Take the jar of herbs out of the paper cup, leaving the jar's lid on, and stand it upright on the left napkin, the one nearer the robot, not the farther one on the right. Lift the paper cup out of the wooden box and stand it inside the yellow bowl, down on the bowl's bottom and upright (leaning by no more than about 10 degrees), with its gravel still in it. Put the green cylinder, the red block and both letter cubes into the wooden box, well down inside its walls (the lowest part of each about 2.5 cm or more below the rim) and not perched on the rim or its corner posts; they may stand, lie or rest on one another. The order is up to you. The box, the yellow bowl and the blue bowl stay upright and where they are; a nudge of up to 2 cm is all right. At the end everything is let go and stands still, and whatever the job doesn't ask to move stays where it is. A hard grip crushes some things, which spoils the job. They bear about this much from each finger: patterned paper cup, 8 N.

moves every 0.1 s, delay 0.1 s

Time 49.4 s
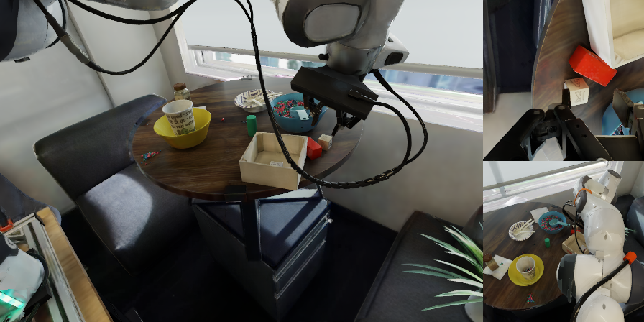C538 R538583376493595532422475557049e426504330

R514502510510500498500
R513502509510500498500
R512502509510500498500
R511502508510500498500
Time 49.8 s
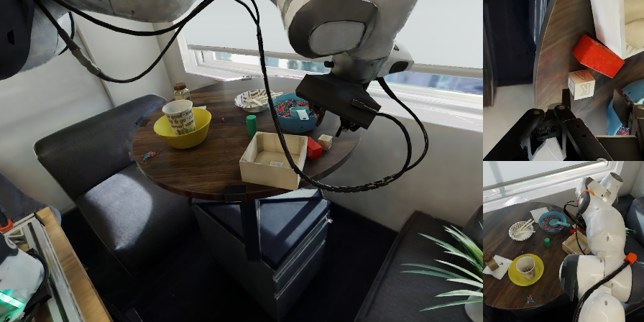C538 R541585377495593538423472558049e428507329

R509500506508499498500
R507498505507498498500
R505496505505498498500
R504495505505498498500
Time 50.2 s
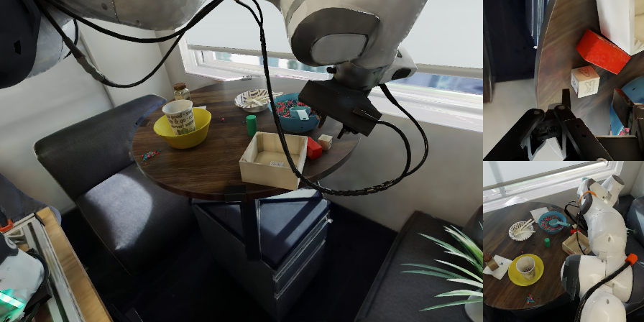C538 R542586378496591541424470558049e429508328

R504495505505498498500
R503496504505498499500
R503497503504498499500
R502498501503498499500
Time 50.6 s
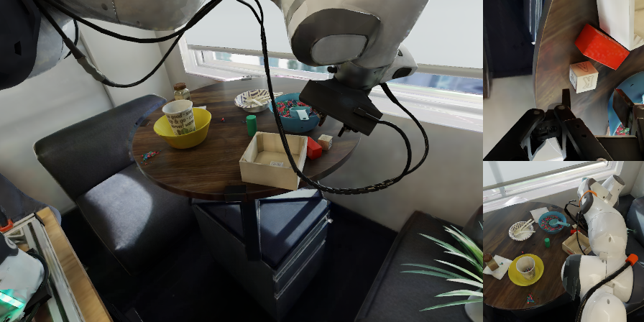C538 R543585379496590543423470557049e429508328

hold
hold
hold
hold
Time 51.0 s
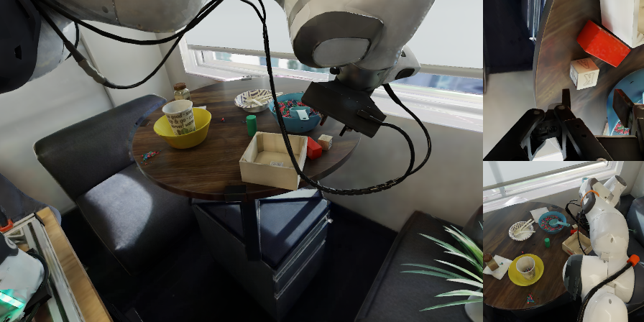C538 R544585379497589545422469555049e429509327

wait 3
R499511506
R499522512499499501500
R499528515
R501531516
R503527514
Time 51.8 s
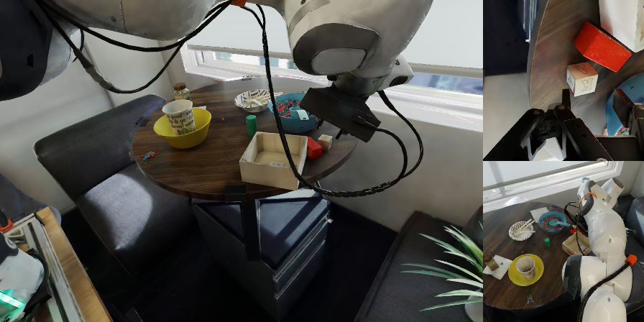C538 R542590382494589545422468554049e430511328

R504521511
R505514508
R504510506
R504507504
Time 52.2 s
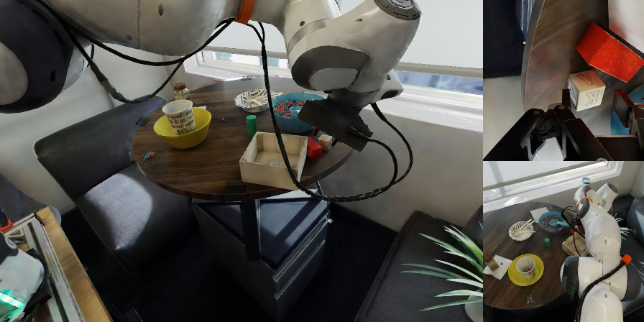C538 R542597385494589545422467554049e431515330

R504507504
R504505503
R504504502
R503502502499500498460
